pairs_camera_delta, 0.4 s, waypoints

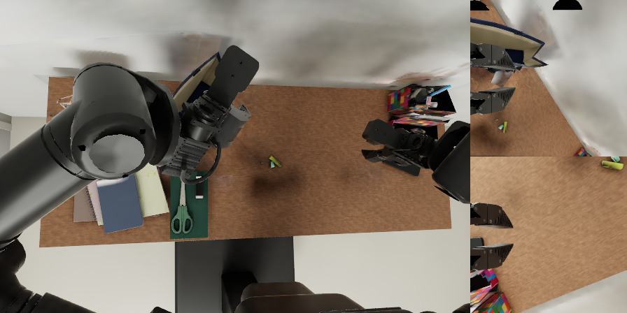R 410 -28 814, -5 -3 100, 45 -89 0, 28. L -8 -110 561, 14 -35 93, 82 56 9, 33. Camera 848, 16 -7 -99

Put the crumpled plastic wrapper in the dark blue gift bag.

R: position x=-134 y=+30 z=-3 rotation rx=-3.5 ry=-4.6 rz=+6.9 grip=-1 | L: position x=-67 y=-27 z=-12 rotation rx=+2.7 ry=+3.5 rz=+5.6 grip=-33
